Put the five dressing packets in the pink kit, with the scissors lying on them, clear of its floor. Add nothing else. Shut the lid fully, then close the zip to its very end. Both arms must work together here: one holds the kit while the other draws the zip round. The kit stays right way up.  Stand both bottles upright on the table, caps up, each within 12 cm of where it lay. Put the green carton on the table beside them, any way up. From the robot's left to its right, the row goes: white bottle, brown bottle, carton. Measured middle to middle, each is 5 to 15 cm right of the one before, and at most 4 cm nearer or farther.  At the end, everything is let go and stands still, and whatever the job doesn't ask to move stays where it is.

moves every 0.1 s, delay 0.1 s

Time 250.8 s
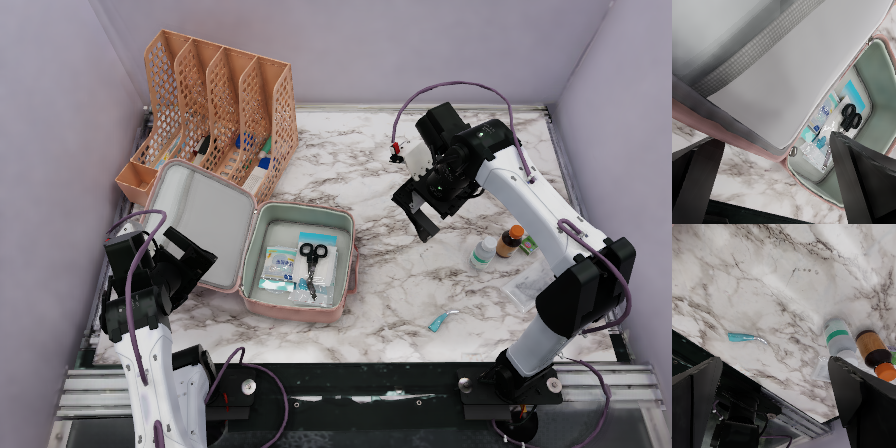C560 R548692363482597516568500573086 L433704341500573568569451553088

L495478497498506517500
L495478497498506516500
L497478497498507516491
L498478497499508515491
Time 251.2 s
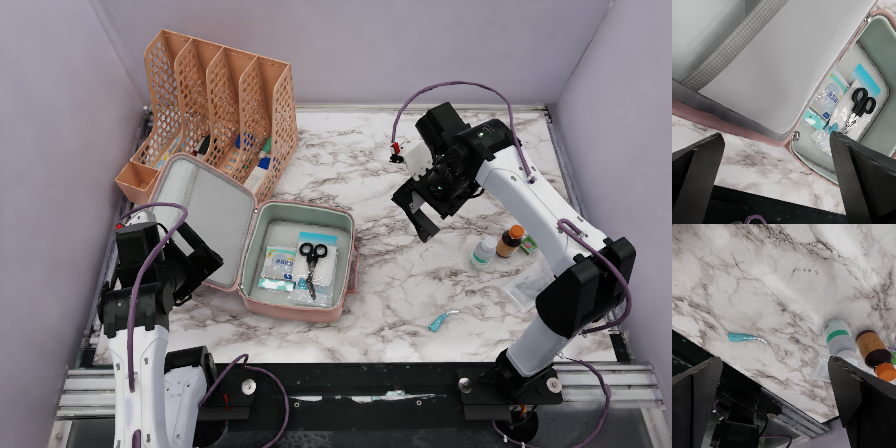C560 R548692363482597516568500573086 L436699340499575566580461546087

L500477496499510515491
L503476496500512514500
L505476495499514514492
L506478493499515513493
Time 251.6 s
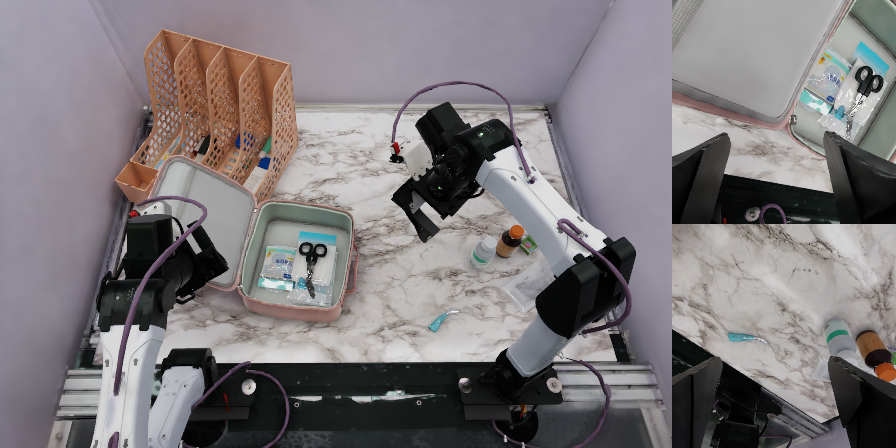C560 R548692363482597516568500573086 L440695339502576565589469533077

L505480492498514512489
L505482493499513511493
L505484494499512511491
L506485495499511510495
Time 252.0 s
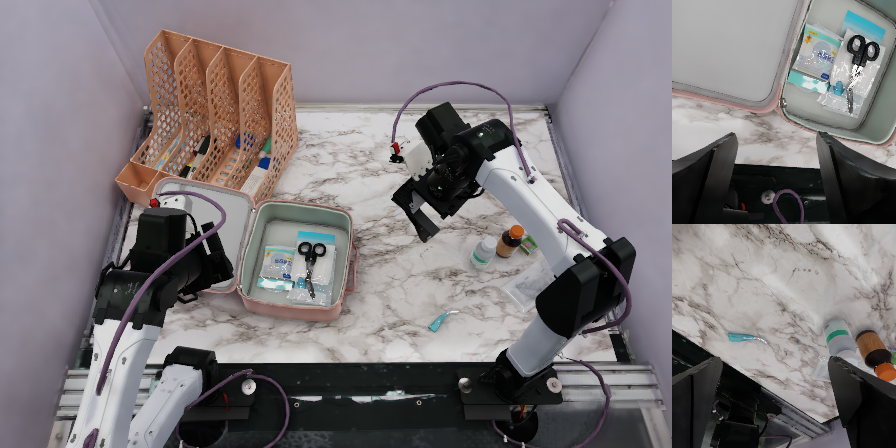C560 R548692363482597516568500573086 L445691336508578562596476517065

L505485496500510510492
L505485497501510509495
L505486498501510509492
L506486499501510509495
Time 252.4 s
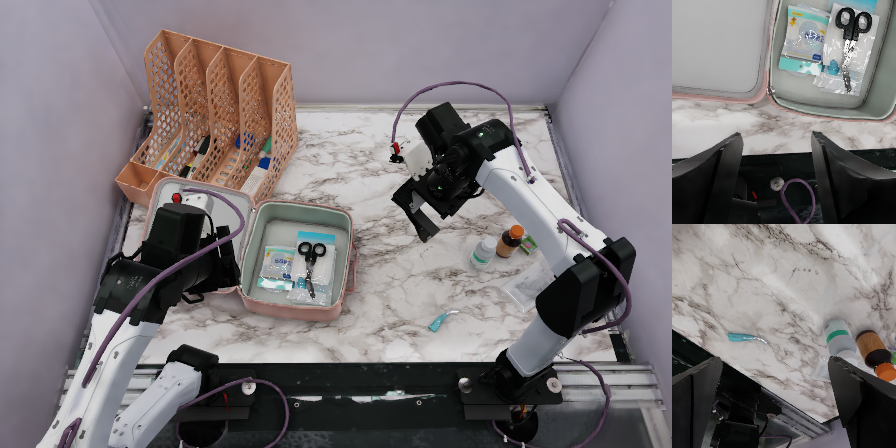C560 R548692363482597516568500573086 L450689334514580559598481502057

L508487501501511510500
L510488503501511510500
L512489505502513511510
L514489507502514511510
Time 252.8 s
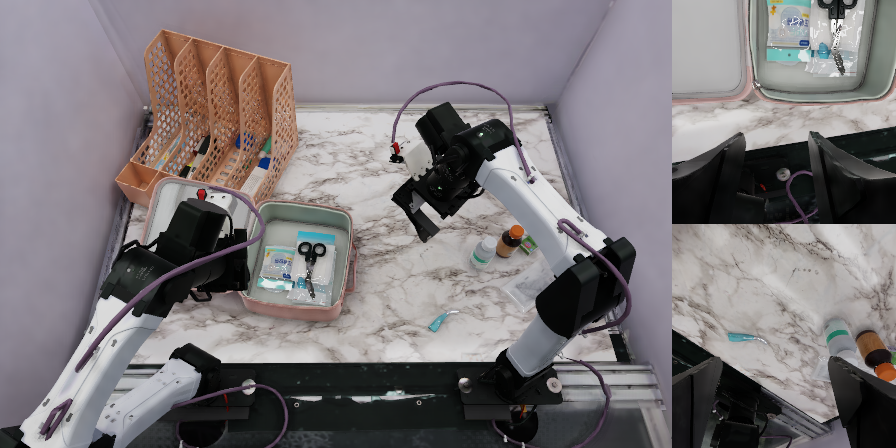C560 R548692363482597516568500573086 L455688333517582554598487489054

L517489509503515510513
L519489510504516510507
L519489510506516510510
L520489511509515509506
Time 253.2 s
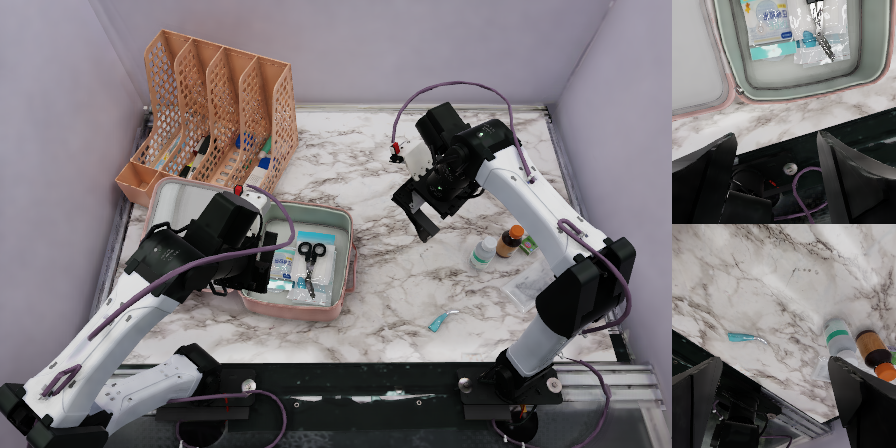C560 R548692363482597516568500573086 L464689333520586546595495468070

L518488512512512508509
L519488515513509507506
L520490517514507508509
L521492518514506508506
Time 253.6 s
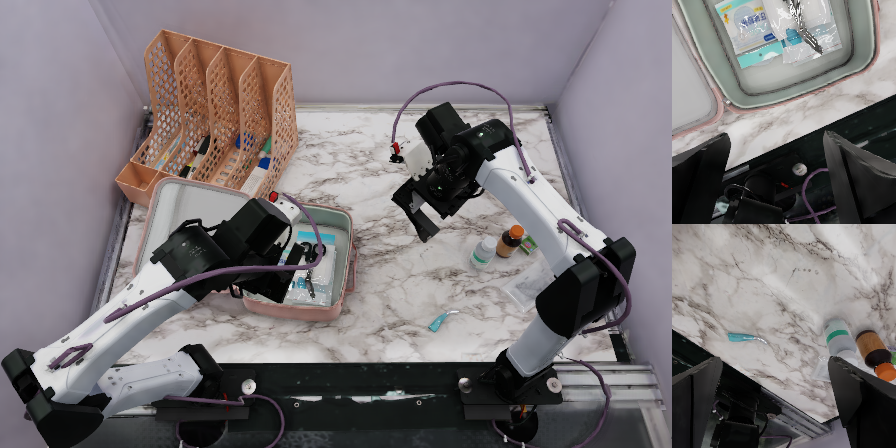C560 R548692363482597516568500573086 L471690333521586546588504453080

L523494519516507509500
L524496519516507509500
L525499519517508511500
L525503519518508512500
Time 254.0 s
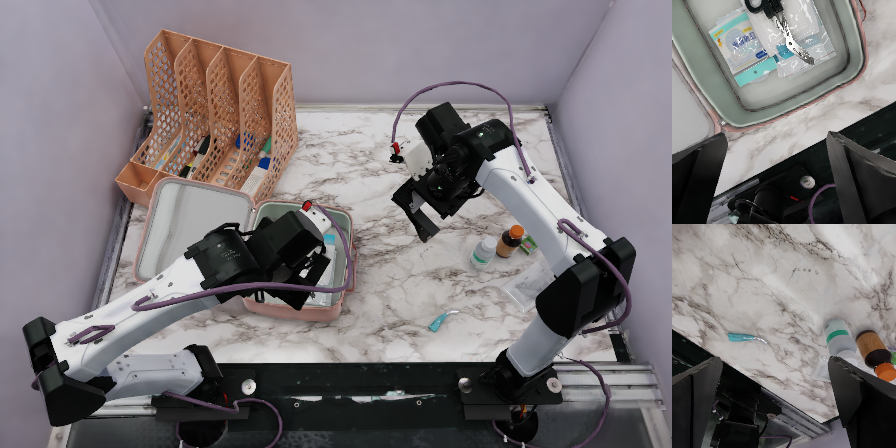C560 R548692363482597516568500573086 L479693334519584550581516443083

L525509519518509514505
L524513520518509515505
L521519520518508516500
L519521520518509517500
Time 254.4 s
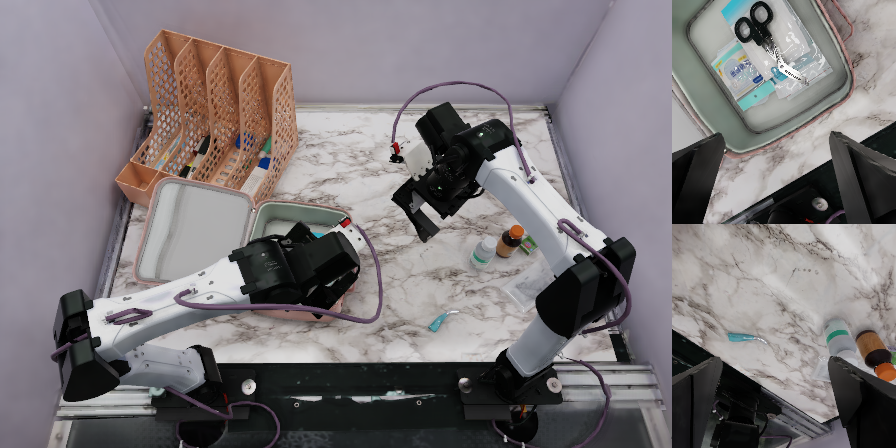C560 R548692363482597516568500573086 L488699335515581556569532435088

L517520519518509516500
L515518519518509516500
L512514517517507513500
L509511516516506512500
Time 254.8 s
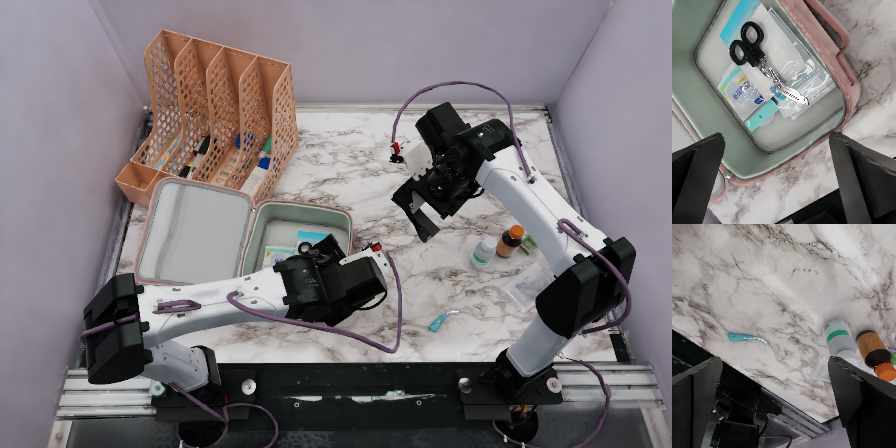C560 R548692363482597516568500573086 L494708337510577562554548431088

L506508514515505511500
L504506512515504511500
L501503512514503509491
L498499512513501507491
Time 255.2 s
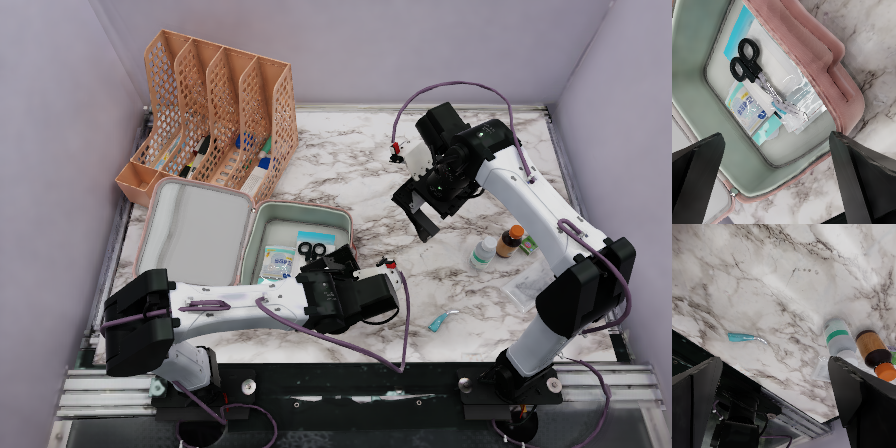C560 R548692363482597516568500573086 L497712338509573568544558432086

L495499512510499505493
L494497511508498505500
L496497499507500504500
L498496488506501504500
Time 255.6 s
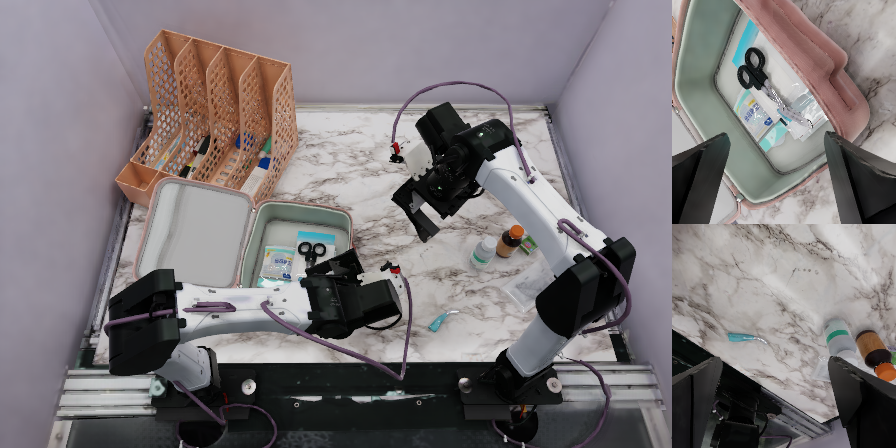C560 R548692363482597516568500573086 L498712339509570570542561433079

L498496482506501504500
L495497480505499504500
L490493485505495503500
L487489489506493502500
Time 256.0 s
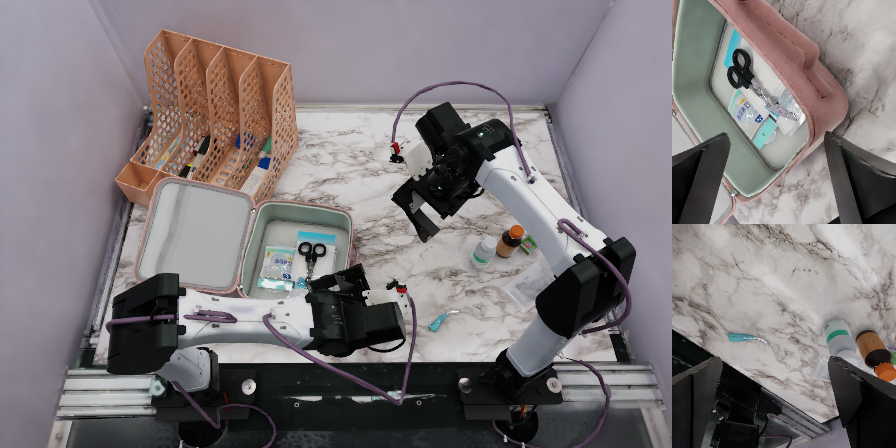C560 R548692363482597516568500573086 L500713330512571569537562430079

L489487496506493501500
L490473501507493501500
L491461505507492500500
L494461507507493500500
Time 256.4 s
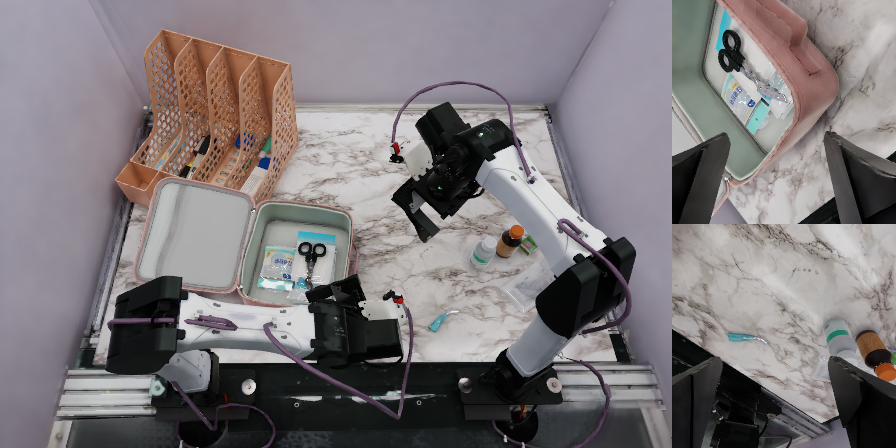C560 R548692363482597516568500573086 L498712327509572569537562431079

L494469508508494500500
L491480508508495501500
L492484508507496501500
L495484508507496500500
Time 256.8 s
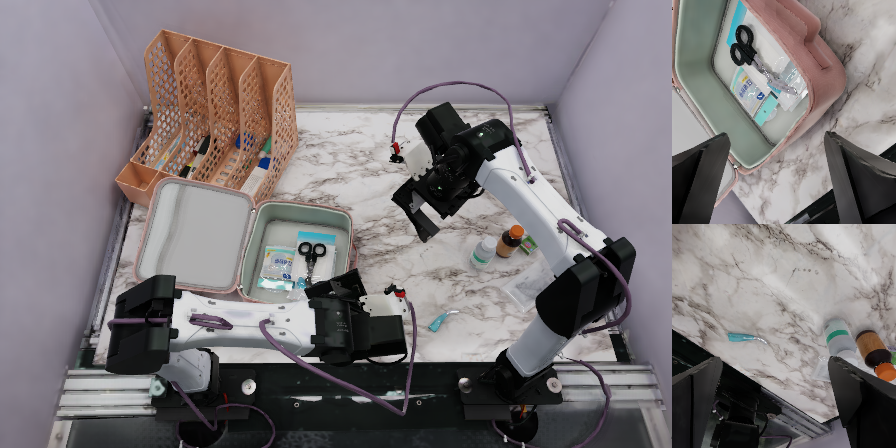C560 R548692363482597516568500573086 L497708327507572569539562432079

L496484509507496499500
L498485508507497498500
L499488507506498498500
L499492505504499499500
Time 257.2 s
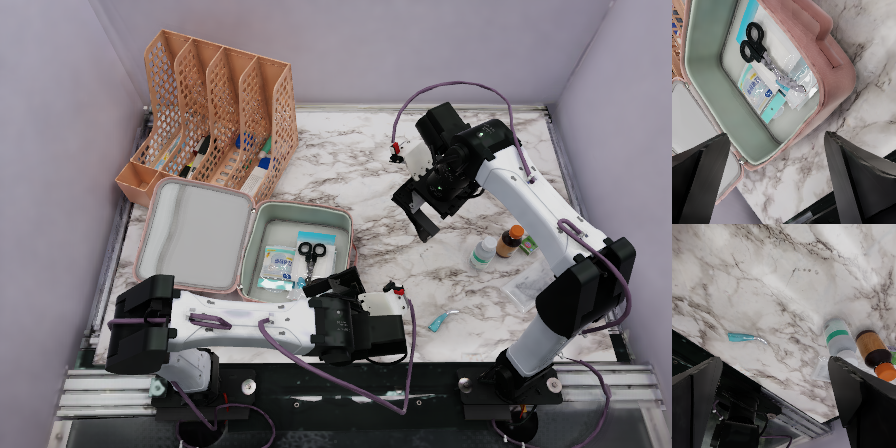C560 R548692363482597516568500573086 L496705328505568573540565436079

L500495503
L500497501
hold
hold
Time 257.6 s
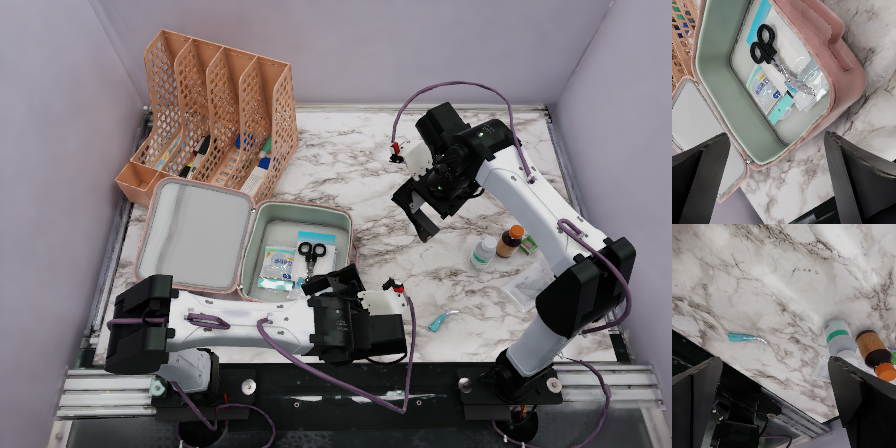C560 R548692363482597516568500573086 L496704329505567574541566438079

hold
hold
L501502499
L501502499
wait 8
L493494510496495497510
L485486520492491494510
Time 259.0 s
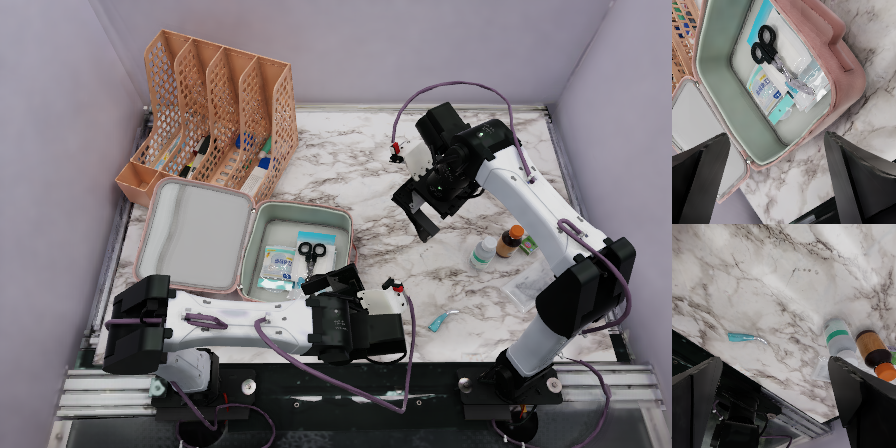C560 R548692363482597516568500573086 L496703329506567574541566437081

L478484526489488493507
L474481528488487493500
L474485523487490495500
L473490520485491497500
